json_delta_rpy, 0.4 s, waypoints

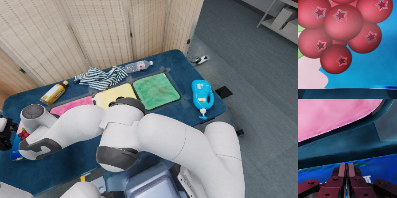R 463 480 55, 16 46 -87, -93 36 1, 1. L 494 603 45, -1 -10 -100, -99 15 0, 85. Camera 6 -4 817, 52 -19 -83, -36 -93 0

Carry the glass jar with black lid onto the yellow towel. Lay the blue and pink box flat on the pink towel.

{"right": {"position": {"x": 17.4, "y": -38.7, "z": 20.0}, "rotation": {"roll": 1.2, "pitch": -1.5, "yaw": -0.3}, "grip": 0.00}, "left": {"position": {"x": 3.2, "y": -76.1, "z": 10.0}, "rotation": {"roll": -2.3, "pitch": 0.7, "yaw": 0.4}}}
